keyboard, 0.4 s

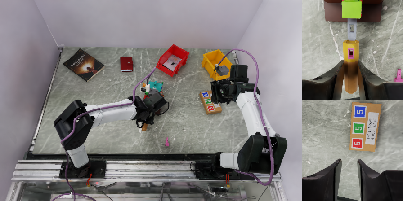R 334 802 504, -16 82 54, 96 1 27, 31. L 7 887 431, 11 87 48, 97 0 -23, 24. Camera 953, 3 85 52, 100 -3 0

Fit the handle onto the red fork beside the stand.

R> x1 L> d2 r1 w9 x24
